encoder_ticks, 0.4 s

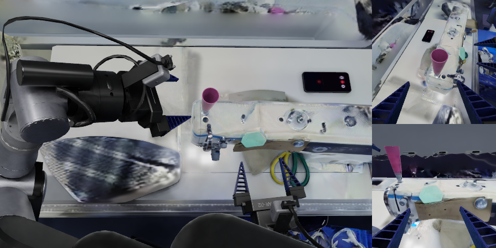R joints 33 -27 27 -137 2 4 -83, 315 -91 236, 89 44 -6, 44 -90 0, 90. L joints -18 38 17 -139 74 89 99, 364 128 336, 50 -67 -55, -80 -60 1, 88. Camera 134 54 927, 29 7 -95, 34 -94 3
2418,1737,2351,486,2076,2089,1108,90,1840,2477,2244,463,2895,3056,3178,88

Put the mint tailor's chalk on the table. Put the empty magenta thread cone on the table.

2404,1738,2359,482,2076,2095,1106,89,1820,2492,2230,464,2912,3053,3168,86
